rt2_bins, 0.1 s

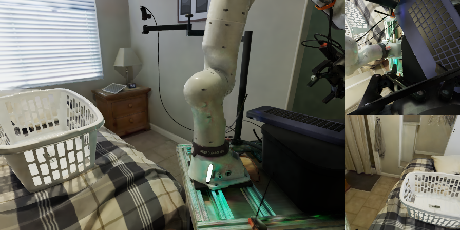R -397 -32 326, 64 -4 -77, -77 5 -64, 86. Camera 188 656 513, -9 -94 -34, -100 9 0

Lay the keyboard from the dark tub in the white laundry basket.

0 124 116 125 128 124 131 0
